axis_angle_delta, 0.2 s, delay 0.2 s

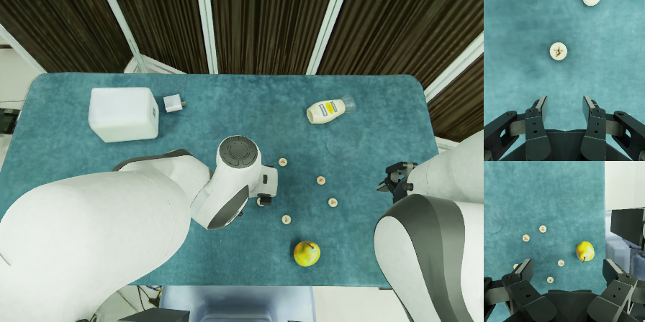R 339 -252 320, 3 0 -100, -100 2 -3, 85. L 409 29 65, 0 0 -100, -100 0 0, 45. Camera 204 10 854, 37 3 -93, 9 -100 1

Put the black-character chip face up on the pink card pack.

left position: 0.8 -3.4 -0.3; rotation: 0.01 0.04 1.00 16.0
